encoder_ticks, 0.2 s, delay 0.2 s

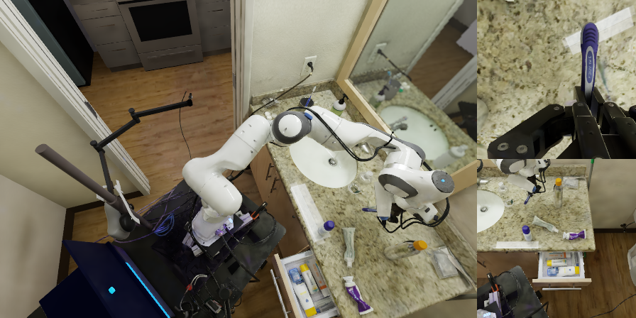R joints -2 63 -73 -87 67 104 -26, 541 451 78, -3 8 -100, -52 85 9, 12. Camera 296 -186 996, -35 39 -85, 74 67 0
2020,2770,1219,1061,2810,3230,1757,12

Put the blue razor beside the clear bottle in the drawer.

2054,2740,1171,944,2805,3234,1768,0
